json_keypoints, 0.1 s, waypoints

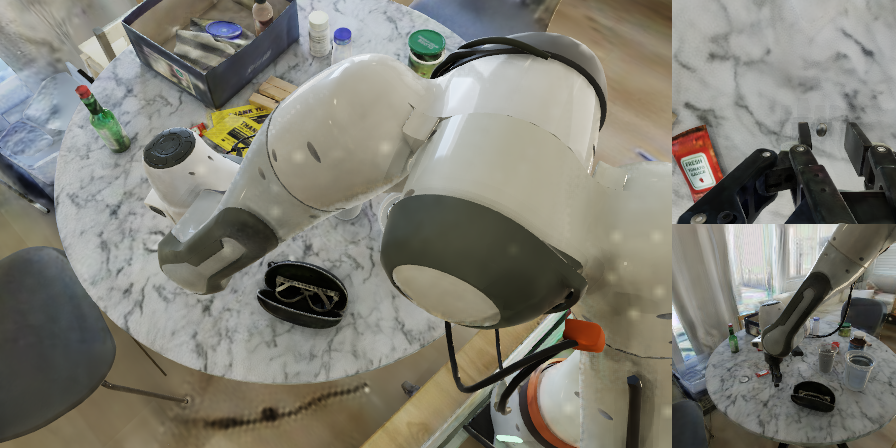R 562 221 26, -1 0 -100, -93 35 1, 32. Camera 163 288 844, 34 -29 -89, -65 -76 0
{"arm": {"points": [562.8, 220.9, 146.4, 586.2, 211.9, 26.3, 538.0, 230.2, 26.6]}}

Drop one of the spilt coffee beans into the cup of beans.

{"arm": {"points": [563.9, 222.8, 136.4, 587.6, 213.6, 16.3, 539.2, 231.6, 16.5]}}
